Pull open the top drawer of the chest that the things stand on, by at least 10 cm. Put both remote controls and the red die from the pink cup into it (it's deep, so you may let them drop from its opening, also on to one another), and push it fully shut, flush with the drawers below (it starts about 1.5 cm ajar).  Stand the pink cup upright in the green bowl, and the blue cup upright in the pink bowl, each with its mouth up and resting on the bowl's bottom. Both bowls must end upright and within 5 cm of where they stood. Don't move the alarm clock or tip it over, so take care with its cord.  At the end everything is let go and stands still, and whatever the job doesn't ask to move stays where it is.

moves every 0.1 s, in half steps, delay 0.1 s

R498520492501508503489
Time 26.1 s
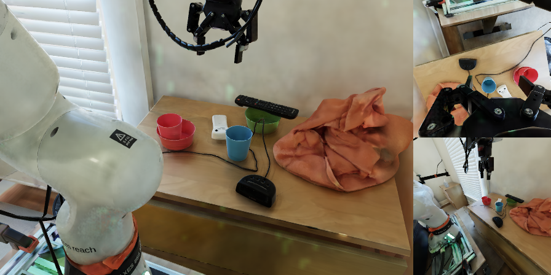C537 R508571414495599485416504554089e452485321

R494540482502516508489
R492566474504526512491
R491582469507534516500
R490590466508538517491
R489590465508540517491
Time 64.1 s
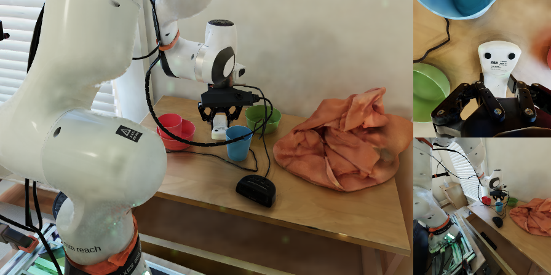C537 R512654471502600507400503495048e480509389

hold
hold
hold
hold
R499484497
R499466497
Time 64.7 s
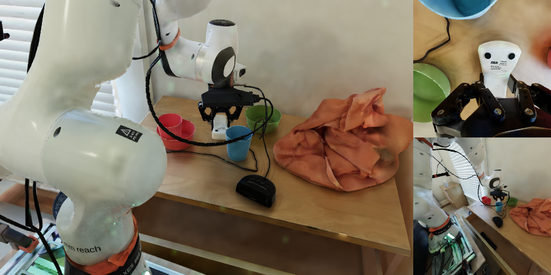C537 R512654471502600507400502495048e479508389

R498432499
R497400498
R492372498
R490360494
R490376489
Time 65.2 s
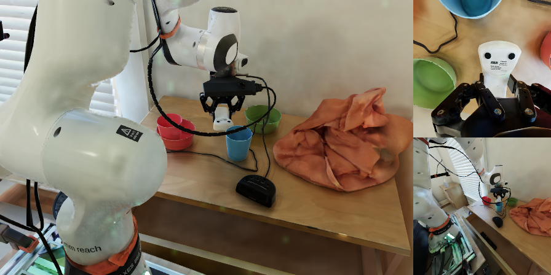C537 R513644473502600506400502495048e478505386

R489398487
R492434483
R492462483
R492480483
R492486483
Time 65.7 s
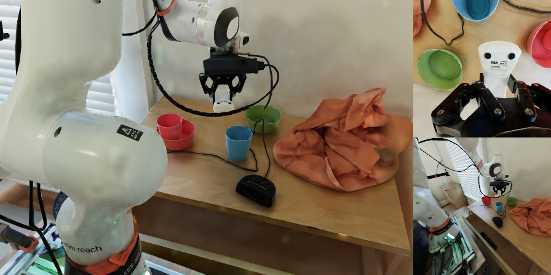C537 R513631473502600506400502495048e475499379

R492486483
R491486485
R491484488
R495486490
R497490493
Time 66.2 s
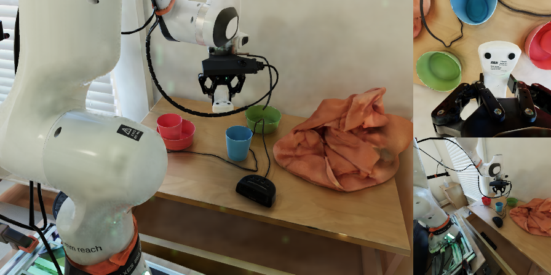C537 R512630472501600506400502495048e474498378

R499496497
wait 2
R501504503
R502504504
R502504504
R502504504
R502504504
R501504505
R501504505
R501490487500504500490
R503478469500506500490
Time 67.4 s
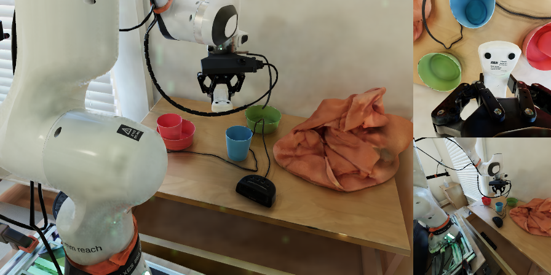C537 R512629471501600506400502495048e474497376

R504468444499516502490
R501460421498526503490
R497464409496538507490
R492470406495546509490
R488478408494550510490
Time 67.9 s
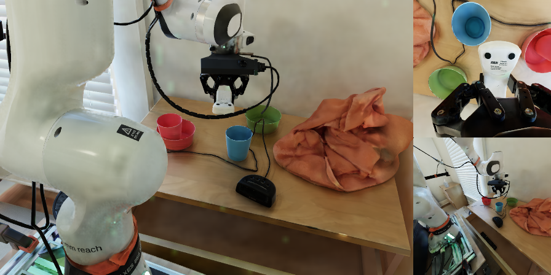C537 R514626462501600505400500510048e473494371

R489484411495552511490
R489486414495552511490
R491488415495552511490
R491486415493552512490
R491486415493552512490
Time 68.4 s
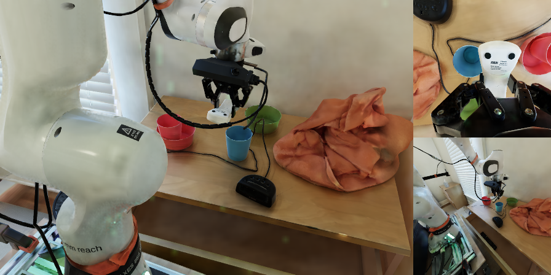C537 R514626448496600502409496542048e471490363

R493484416495554511490
R495484417495554511490
R493486416495554511490
R493484416495552511490
R493484419495552511490
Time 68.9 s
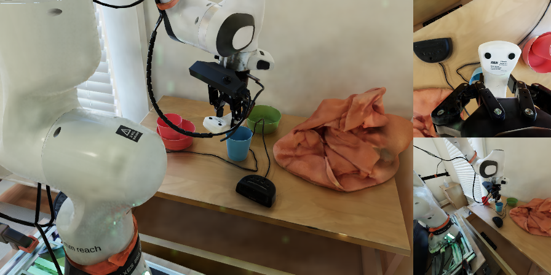C537 R514626434490599500430493571048e470488355

R493484419495554511490
R492484420495554511490
R492484420495554511490
R492484420495554511490
R492484420495554511490
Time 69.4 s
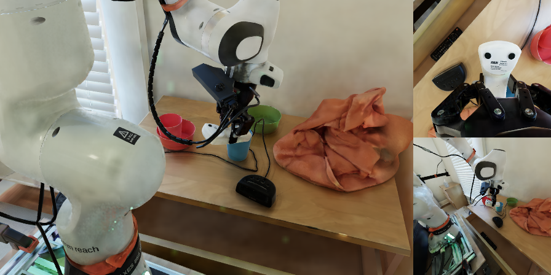C537 R515626421484599501458492591048e469486348

R492484420496554510490
R491484422496552510490
R491484422496552510490
R491484422495554511490
R493490419497554512490
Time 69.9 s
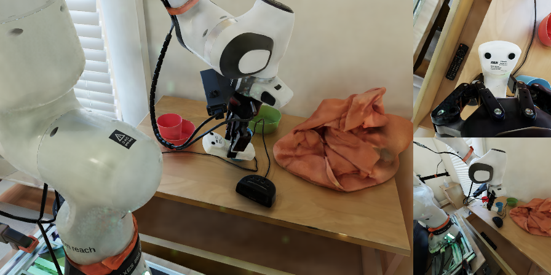C537 R515626407479598503491495599048e466485339

R495494417498552511490
R494508414498546508490
R494516414498540508490
R493530419499530506490
R499540425499522502490
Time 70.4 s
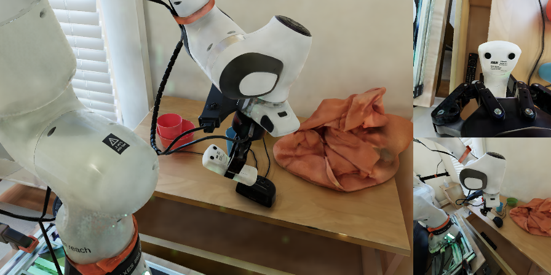C537 R515629392474596506521499598048e464484333

R502550431501512498490
R505560438501506498490
R508572444
R510582450
R513590459
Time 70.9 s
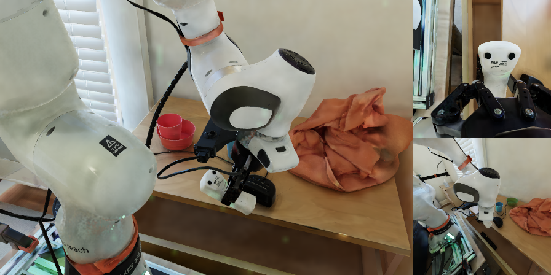C537 R514638380472596509530500595048e467485335

R513594468498496496490
R513572480496494495490
R515566488495492497490
R516558496498494496490
R518554502499494497490
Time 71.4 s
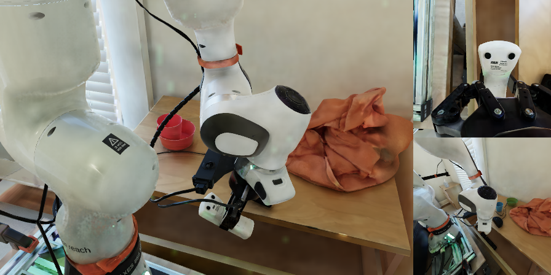C537 R513652375472596509531500595048e477488349

R516550500499494497490
R516544500498494496490
R516538500499494497490
R513532501499494497490
R513528501500494496490
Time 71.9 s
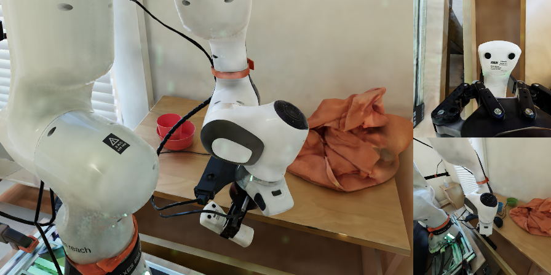C537 R514659375472596508530501595048e483492360

R513526501500494496490
R514526499502496497490
R513520498
R513516498
R513510498
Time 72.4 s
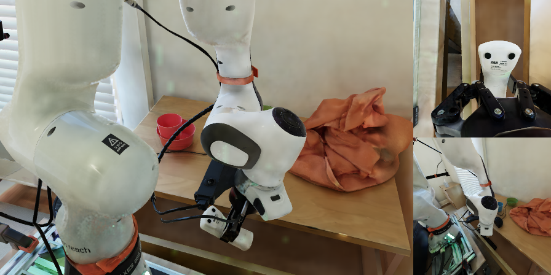C537 R514663375472596508530501595048e486495364

R513506501502496497520
R513504501502496497520
R512502500502496497520
R510502499501496498514
R505502499501498498505
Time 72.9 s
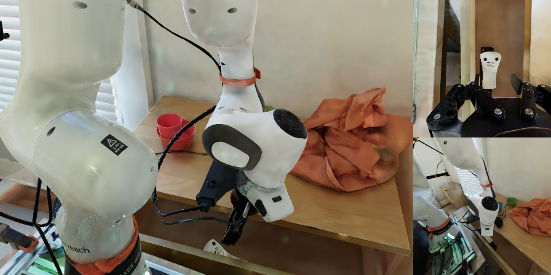C537 R515663375473596508529500596066e487495365

hold
hold
hold
hold
hold
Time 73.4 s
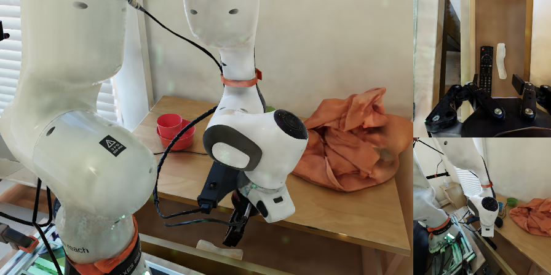C537 R515664375474596508528500596068e488496365

hold
hold
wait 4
R501476505505500499500
R503454511511500497500
R502422524515500495500
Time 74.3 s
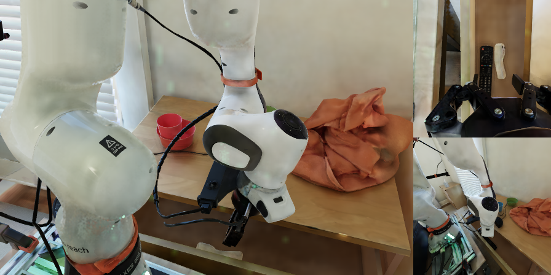C537 R516663376474596508529499596068e487495363

R497396536518498494500
R484390553513498498500
R471392574509500501500
R461402579501502503500
R457414574495502504500
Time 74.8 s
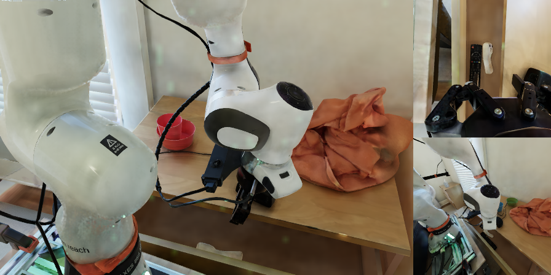C537 R519650384478597513526493596068e478488352

R457422570492500505500
R459428567491500504500
R461432568490500501500
R462436570489500498500
R456444572489498491511
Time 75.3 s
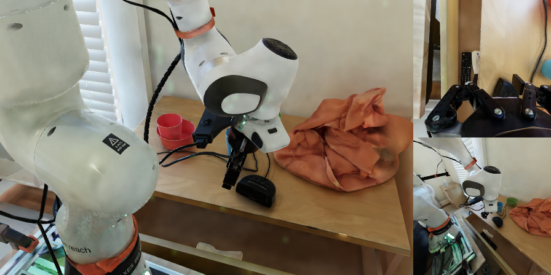C537 R514637398479597510525495597068e468485343

R451450569488496485511
R443460566487494478509
R440468564488494474500
R438478563490494466500
R439484561493492461500
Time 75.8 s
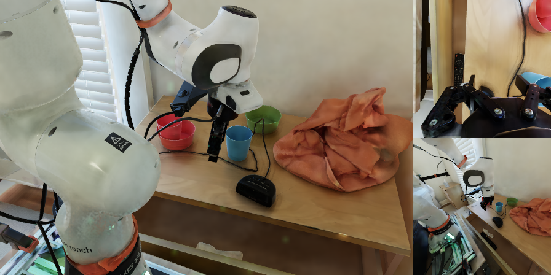C537 R506630413491599504520498598079e462484341

R436492559494492456500
R436498555495492455500
R439500550496492453500
R444502553498492454500
R448504558498492454510
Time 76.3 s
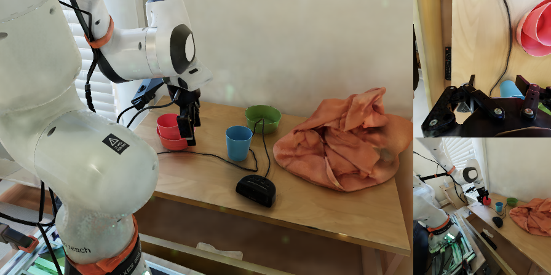C537 R492629426518598501511497599079e456485344

R451504564498492454509
R453506565496494453508
R454504571496494453500
R454504575496494453500
R453504577498494454500
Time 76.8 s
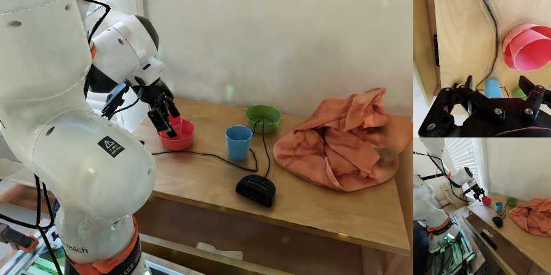C537 R480629437546589503501497600089e456486353

R467504562499496467500
R472506558500498469500
R480504551500498469500
R482502548500498469500
R481502542502496473500
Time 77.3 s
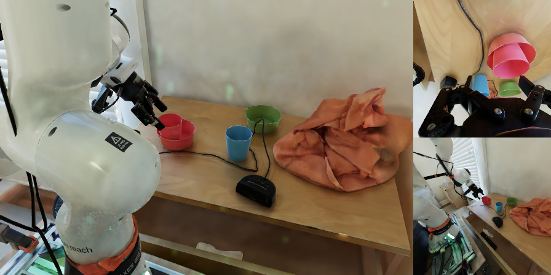C537 R472630446562578503496499600089e462491367

R486500538503498476500
R492498533504498479500
R497496531503498480500
R499494528503498480500
R501494529504498482500
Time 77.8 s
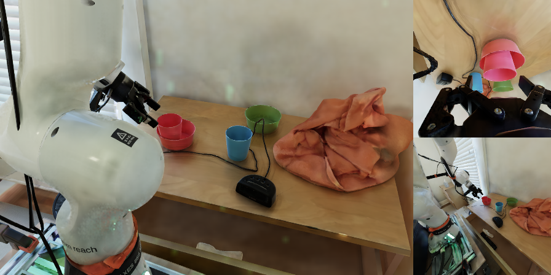C537 R467631451569572504493501600089e463496376

R500494526504498482500
R503494525506498483500
R507494519505500484500
R511492516506500487500e485508512
R515492514506502490500e486504508
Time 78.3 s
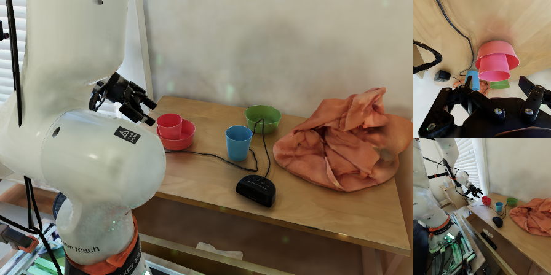C537 R465631453572569504492502600089e463498380

R516490512506502490500
R514490511505500491500
R514490508505500491500
R512490507505500491500
R509492505504500493500
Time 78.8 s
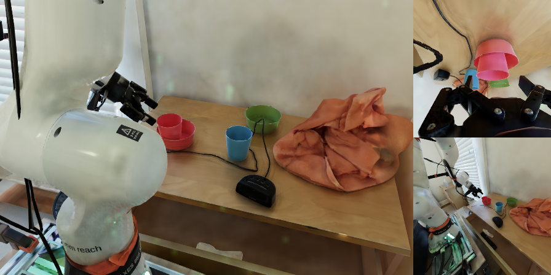C537 R466631454574567505492501600089e462499381

R505494503
R503496502
hold
hold
hold
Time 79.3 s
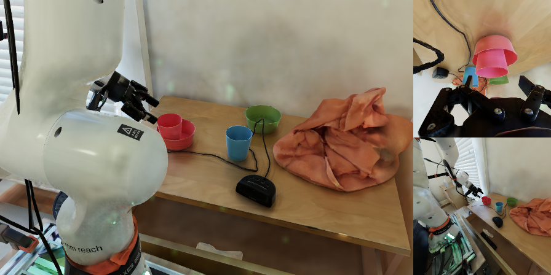C537 R467630455576565506492500600089e461499382

hold
R503520499
R505538499
R513552498
R520562498
R528552501
R531538503
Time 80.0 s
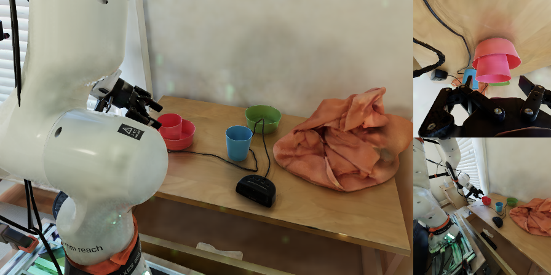C537 R470635454577564506492500600089e463501384

R532524505
R531516507500500507500
R520512505500500507500e504496493
R510512504499500509500e501494494
R501508503500498507500
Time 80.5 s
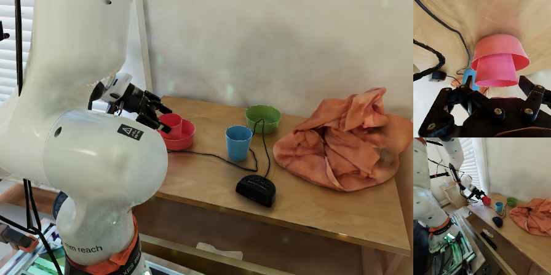C537 R477638455578563505494500600089e464503386

R493504503500496507500
R492502502499496506500
R492502502499496506500
R496500500500496504460
R498498499498498503460
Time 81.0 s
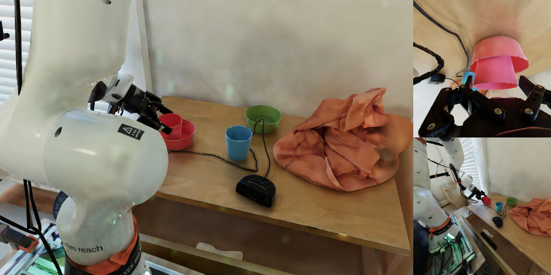C537 R476639455576565505493500600088e464503386

R500498496499498502460
R501498494497500501460
R501498491498500499460
R501500494498500499460
R500500496
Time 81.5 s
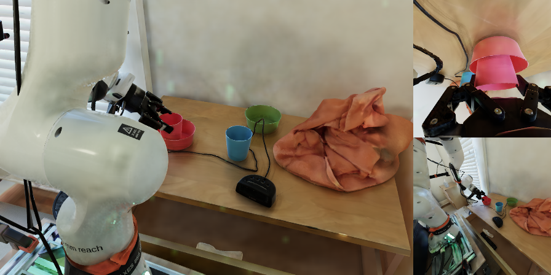C537 R476639455575565506492500600077e464502386

hold
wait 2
R498478499
R498456499
R498420499
R498390499
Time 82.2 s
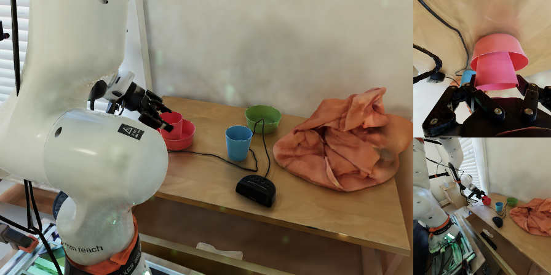C537 R476636455576565506492501600077e463501383

R499390495
R502400492
R506438487
R507470488
R506494490
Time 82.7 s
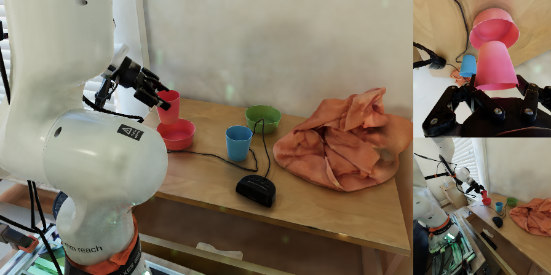C537 R476619456576565507492500600077e459493372

R504506493
R503508495
R502506497
R501506498
R497504501
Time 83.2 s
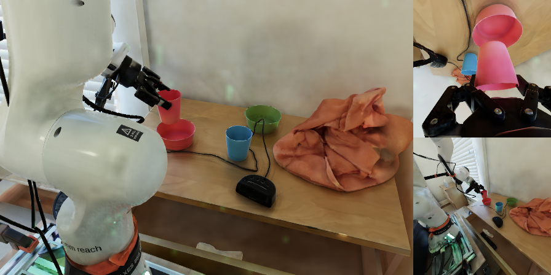C537 R477618455576565506492500600077e459492370

R497504501
R496504502
R499504502
R499504502
hold
hold
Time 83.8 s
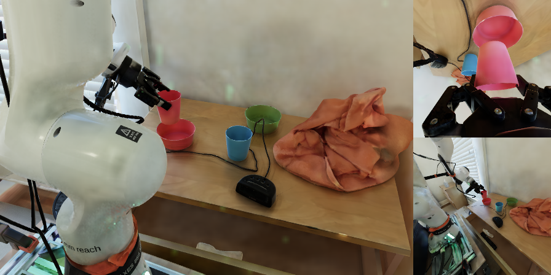C537 R476619455576565506492500600077e460492370

hold
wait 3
R502500489502502513490
R504502474502506527490
R510498452504508540490
R518488436506508544490
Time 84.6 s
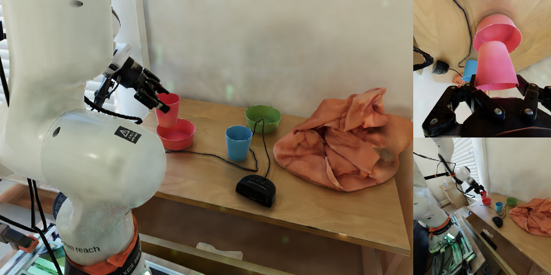C537 R475622454569572504494500600077e460492368

R521480424508506545490
R522478418508506545490
R520478414510506546490
R520482414509508547490
R518484413509508547490
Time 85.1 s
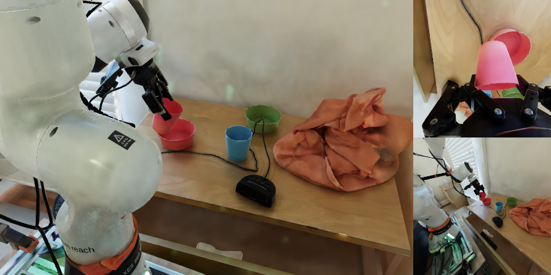C537 R477622444540592502502497600077e456486352

R515488413509508547490
R509492412509506547490
R503496411509506547490
R497504405507506549490
R495510401506506551490
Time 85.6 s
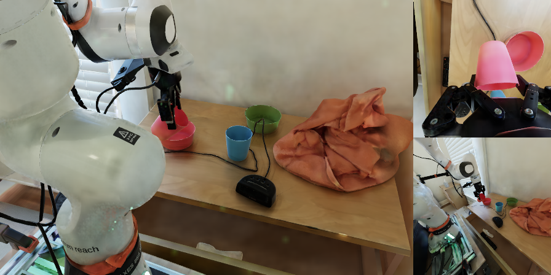C537 R481621431507600504510495599077e455484337

R491516396505506550490
R489520392503506549490
R481522390502504546490
R477522392503504544490
R472522396503504544490
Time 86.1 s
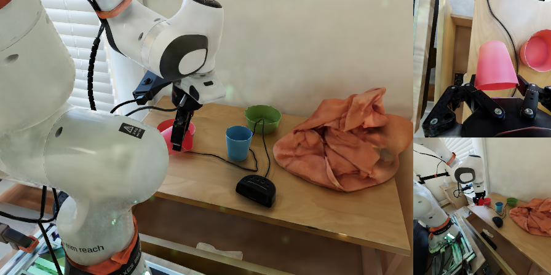C537 R485625414479597508517495598077e459484328

R471522398503504544490
R471524402503502544490
R474526404504504547490
R475534414505504553490e540498546
R478542421508504556490e558500597
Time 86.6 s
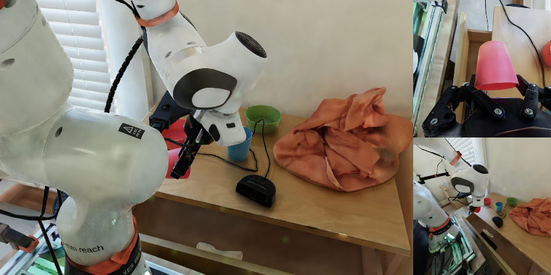C537 R484631397456589513522497598077e465485325

R483550440507504558490
R489556456506502560490
R496560472504500559490
R500564481503498556490
R502556485500496542490
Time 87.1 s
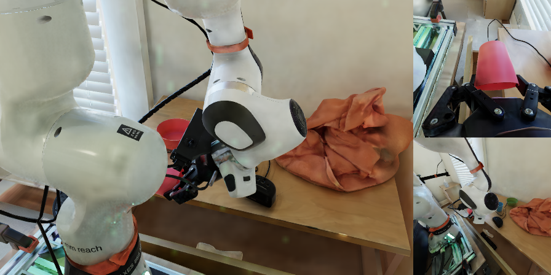C537 R480637389429567524527495596077e476487346

R501552487499496539490
R495542490500498538490
R491532495503500537490
R492524498503500533490
R492520498503500530490
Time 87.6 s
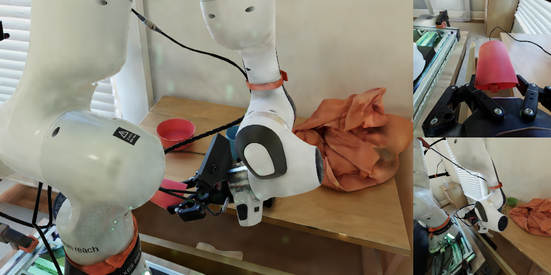C537 R481646387417550525527498596077e489501374

R491516499503500530490
R490512501503502530490
R490512501503502530490
R493508500502502524490
R493502500500502516490
